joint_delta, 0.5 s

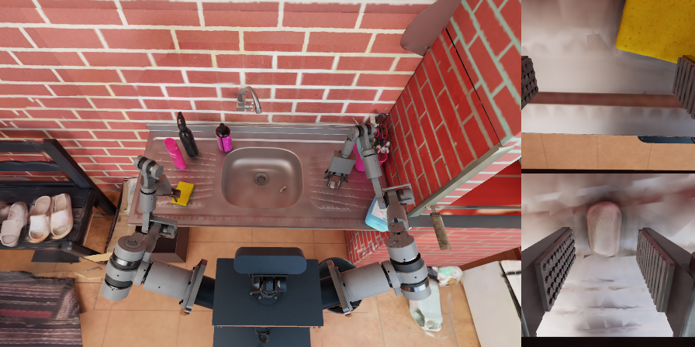R joints -49 74 92 -77 40 125 30, 480 -329 21, -21 4 -98, -18 -98 -1, 42. L joints 43 93 -100 -108 -21 150 -29, 370 435 58, -1 -1 -100, 2 -100 1, 81. Camera -137 24 1246, 48 0 -88, 1 -100 1

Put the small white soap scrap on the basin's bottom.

R493504497499497490503502 L503502502498502498499500
